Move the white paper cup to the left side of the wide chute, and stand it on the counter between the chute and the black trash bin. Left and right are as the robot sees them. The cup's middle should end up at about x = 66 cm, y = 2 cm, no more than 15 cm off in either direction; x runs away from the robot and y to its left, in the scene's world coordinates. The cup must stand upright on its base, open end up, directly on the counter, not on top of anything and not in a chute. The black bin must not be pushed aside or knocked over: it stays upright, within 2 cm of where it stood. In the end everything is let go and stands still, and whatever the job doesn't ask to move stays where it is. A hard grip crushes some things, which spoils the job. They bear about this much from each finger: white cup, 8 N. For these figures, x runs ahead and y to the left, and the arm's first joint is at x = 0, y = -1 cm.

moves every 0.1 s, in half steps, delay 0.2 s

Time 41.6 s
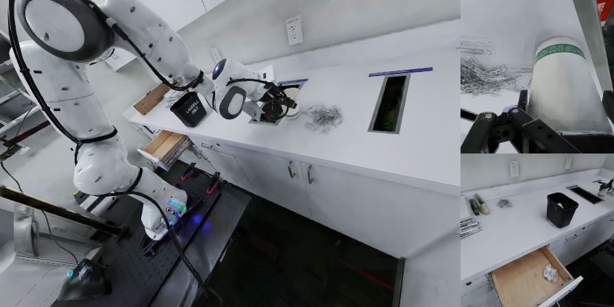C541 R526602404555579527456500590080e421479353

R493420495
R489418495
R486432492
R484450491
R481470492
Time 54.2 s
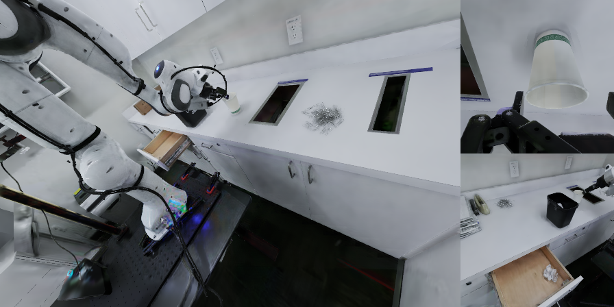C541 R452585446531579553414500551088e390464347

done
